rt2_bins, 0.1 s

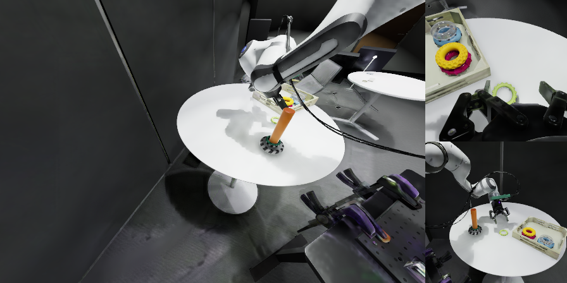R 642 -56 96, -28 -66 -70, -92 39 0, 87. Camera 278 509 437, 63 -29 -72, -42 -91 1

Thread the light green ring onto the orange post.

0 129 127 123 128 128 128 1
